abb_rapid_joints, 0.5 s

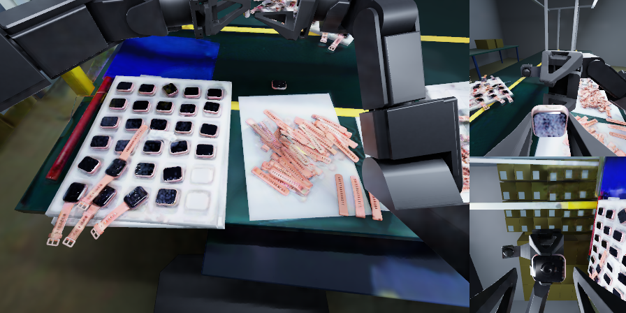R joints -45 10 13 -85 -111 -36 66, 647 -27 291, 16 99 1, 0 1 -100, 62. L joints 69 -34 -73 77 73 -38 0, 638 13 290, 20 -98 1, -98 -20 -1, 36. Torso joints 140. Base. Camera 219 26 464, 51 0 -86, 0 -100 0
T_ROB_R: MoveAbsJ [-44.5,10.0,12.8,-85.4,-110.7,-36.4,65.8], vmax, fine, tool0;
T_ROB_R: g_MoveTo 61.6;
T_ROB_L: MoveAbsJ [69.5,-34.2,-73.0,77.3,72.6,-37.8,-0.5], vmax, fine, tool0;
T_ROB_L: g_MoveTo 35.6;
Set_torso [140.0];
Set_base [0.0,0.0,0.0];

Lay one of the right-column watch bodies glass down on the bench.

T_ROB_R: MoveAbsJ [-44.5,7.4,14.1,-87.0,-110.1,-37.5,63.6], vmax, fine, tool0;
T_ROB_R: g_MoveTo 62.6;
T_ROB_L: MoveAbsJ [69.5,-34.2,-72.9,77.3,72.6,-37.8,-0.5], vmax, fine, tool0;
T_ROB_L: g_MoveTo 24.9;
